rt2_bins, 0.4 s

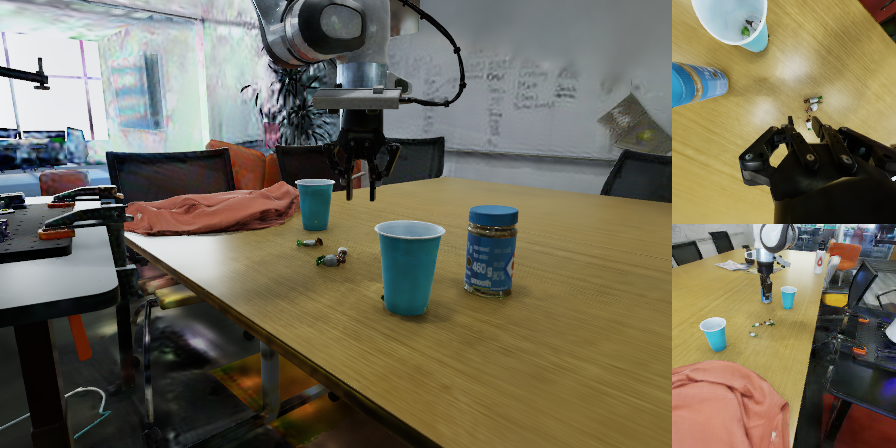R 600 -112 137, 0 -1 -100, -69 72 -1, 37. Camera 158 -759 267, 50 83 -23, 86 -51 0

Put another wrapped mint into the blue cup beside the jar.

0 134 160 122 129 128 149 149
